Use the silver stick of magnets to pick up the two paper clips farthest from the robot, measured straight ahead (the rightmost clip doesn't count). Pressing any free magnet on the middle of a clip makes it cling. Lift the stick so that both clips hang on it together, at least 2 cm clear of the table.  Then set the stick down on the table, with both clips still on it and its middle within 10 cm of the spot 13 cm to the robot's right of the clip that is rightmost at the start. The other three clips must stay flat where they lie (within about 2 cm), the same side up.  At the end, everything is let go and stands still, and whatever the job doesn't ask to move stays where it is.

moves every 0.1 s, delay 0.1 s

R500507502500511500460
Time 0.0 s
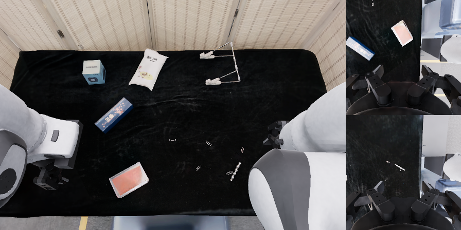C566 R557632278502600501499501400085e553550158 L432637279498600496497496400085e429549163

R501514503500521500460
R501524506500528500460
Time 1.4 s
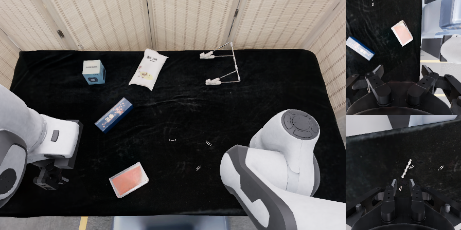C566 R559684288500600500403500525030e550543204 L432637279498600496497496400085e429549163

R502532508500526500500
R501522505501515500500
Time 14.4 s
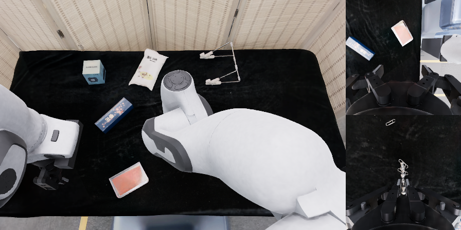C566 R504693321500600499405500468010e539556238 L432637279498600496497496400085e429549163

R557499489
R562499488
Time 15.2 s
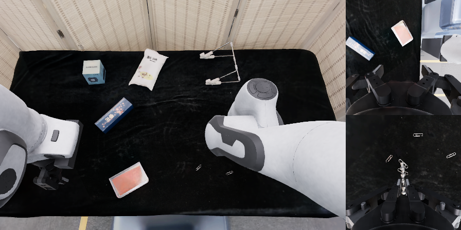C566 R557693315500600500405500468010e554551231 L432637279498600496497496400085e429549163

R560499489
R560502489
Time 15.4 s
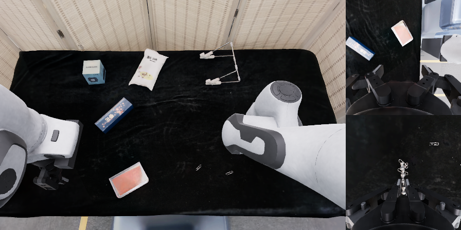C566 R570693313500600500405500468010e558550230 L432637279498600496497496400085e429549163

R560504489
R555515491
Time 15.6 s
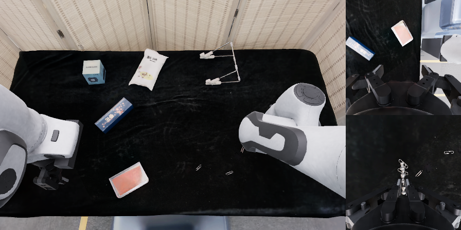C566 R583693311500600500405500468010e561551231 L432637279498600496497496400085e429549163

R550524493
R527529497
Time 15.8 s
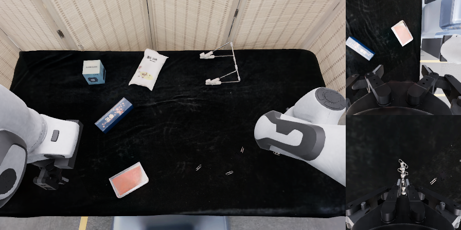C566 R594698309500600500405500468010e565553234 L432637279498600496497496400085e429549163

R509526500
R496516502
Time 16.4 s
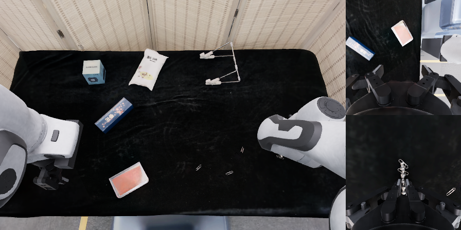C566 R596706310500600500405500468010e567557240 L432637279498600496497496400085e429549163

hold
hold
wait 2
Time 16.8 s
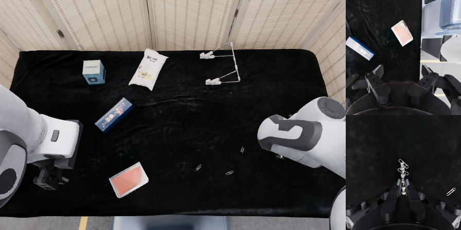C566 R596706310500600500405500468010e567557240 L432637279498600496497496400085e429549163

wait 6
R499501499500500500528
R499501499500500500528
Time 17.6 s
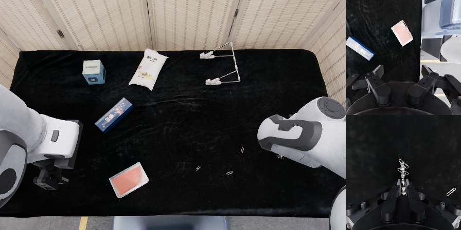C566 R596706310500600500405500468011e567557240 L432637279498600496497496400085e429549163

R499501499500500500527
R501498501500501500519
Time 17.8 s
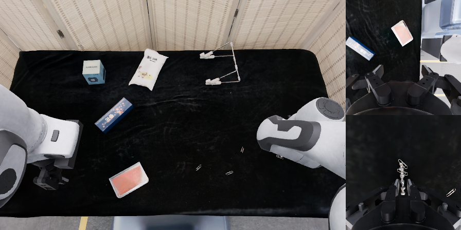C566 R596707309500600500405499467028e567558241 L432637279498600496497496400085e429549163

R500500500500500500511
hold
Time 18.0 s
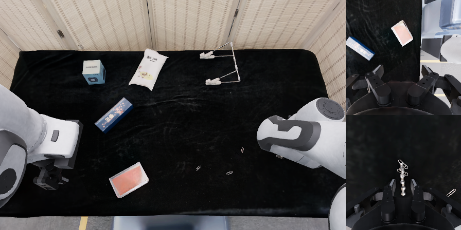C566 R596707309499600500405499468038e567558241 L432637279498600496497496400085e429549163

hold
hold
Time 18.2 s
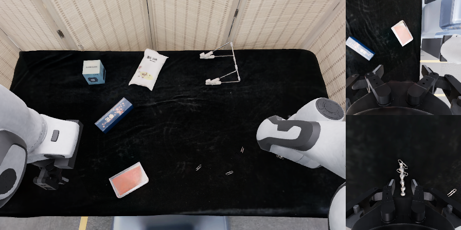C566 R596707309499600499405499467038e567558241 L432637279498600496497496400085e429549163

hold
R501488500
R501477500
R500461498
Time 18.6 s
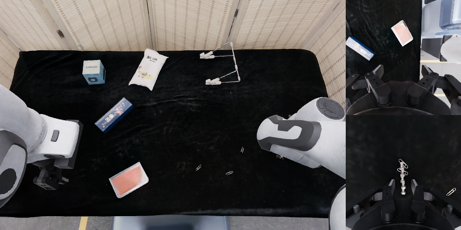C566 R596705310499600500405500467038e567557239 L432637279498600496497496400085e429549163

R499453497
R499458498
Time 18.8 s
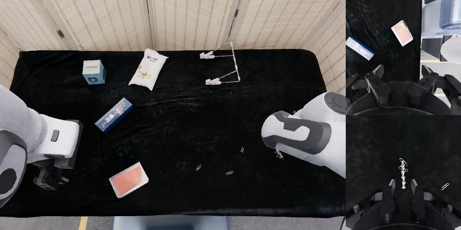C566 R596697310499600500406499467038e566553233 L432637279498600496497496400085e429549163

R500466498
R500486498
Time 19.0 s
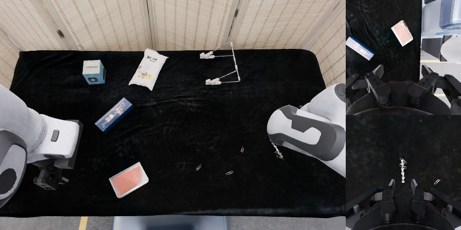C566 R596687310499600500406499467038e564549226 L432637279498600496497496400085e429549163

R500496498
hold
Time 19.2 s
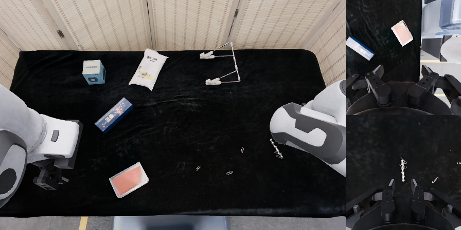C566 R596686309499600500406499467038e564549225 L432637279498600496497496400085e429549163

hold
hold
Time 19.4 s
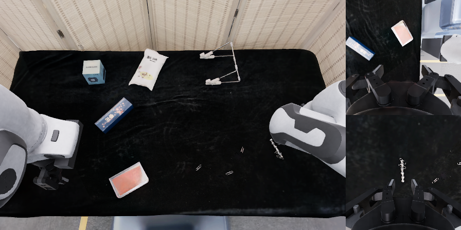C566 R596686309499600500405499467038e564549225 L432637279498600496497496400085e429549163

hold
hold
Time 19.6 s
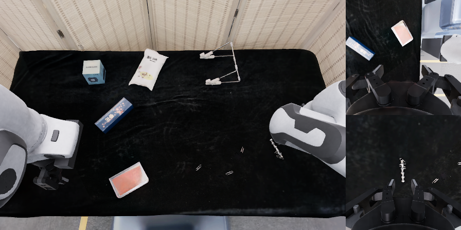C566 R596686309499600500405499467038e564549225 L432637279498600496497496400085e429549163

hold
hold
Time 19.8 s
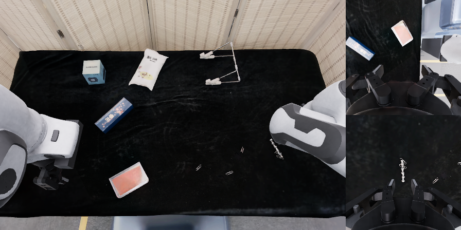C566 R596686309500600500405499467038e564549225 L432637279498600496497496400085e429549163

hold
hold
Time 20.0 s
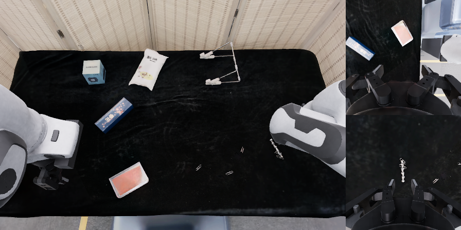C566 R596686309500600500405499467038e564549225 L432637279498600496497496400085e429549163

hold
hold
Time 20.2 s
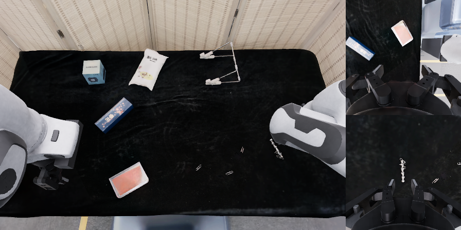C566 R596686309500600500405499467038e564549225 L432637279498600496497496400085e429549163

hold
hold
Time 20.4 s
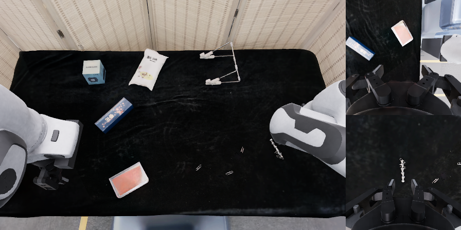C566 R596686309500600500405499467038e564549225 L432637279498600496497496400085e429549163

hold
hold
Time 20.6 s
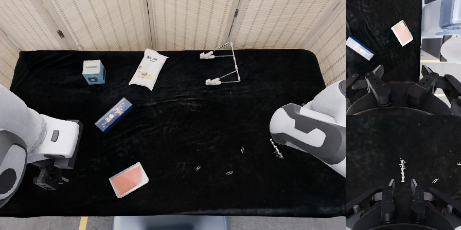C566 R596686309500600500405499467038e564549225 L432637279498600496497496400085e429549163

hold
hold
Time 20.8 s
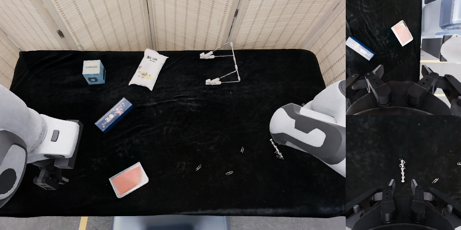C566 R596686309500600500405499467038e564549225 L432637279498600496497496400085e429549163

done
